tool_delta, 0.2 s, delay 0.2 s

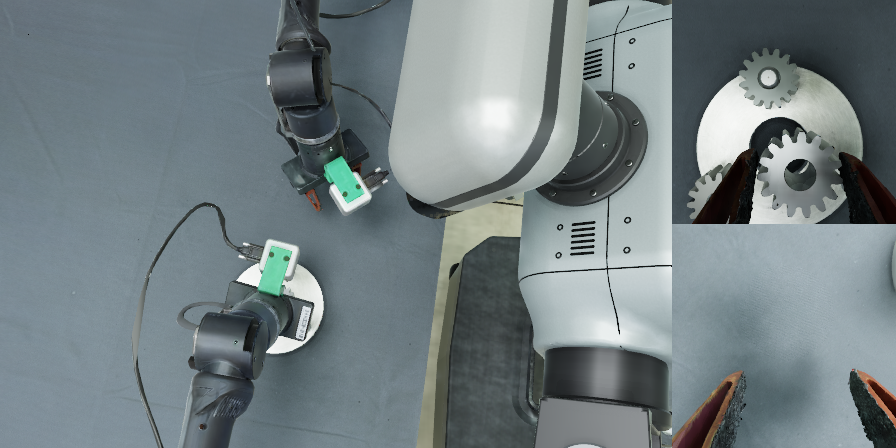R -3 915 344, 16 95 -27, -86 0 -51, 54. L -77 923 188, 13 91 40, 96 -1 -27, 42. Camera 991, 0 95 31, 100 0 0

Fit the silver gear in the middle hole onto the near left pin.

R500500500500500500501 L495515493513500472488
